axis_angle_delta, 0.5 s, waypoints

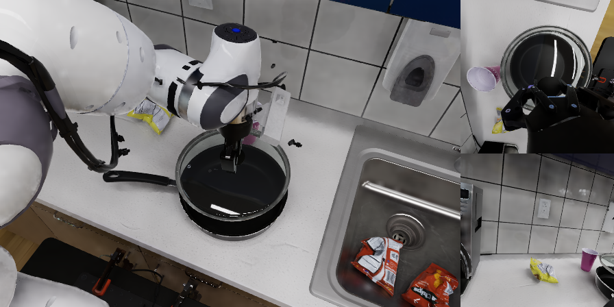R 468 -121 173, -1 -1 -100, -99 -16 1, 59. Camera -6 -304 873, 56 23 -80, 38 -93 0

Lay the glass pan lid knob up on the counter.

position: -1.2 19.7 -0.1; rotation: 0.12 -0.94 -0.31 0.1; gripper: 1.9
